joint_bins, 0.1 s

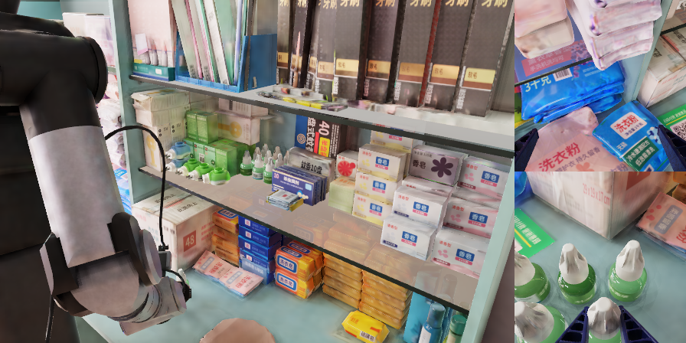R joints -2 -29 49 -70 4 -14 -73, 262 -64 50, 58 64 -50, 74 -67 -1, 26. L joints 52 43 45 -125 108 49 145, 242 414 381, 75 -31 -59, -38 -92 0, 103. Camera -227 -765 749, 71 59 -39, 64 -77 1

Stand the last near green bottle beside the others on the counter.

128 128 128 128 128 128 128 99 128 128 128 128 128 128 128 255
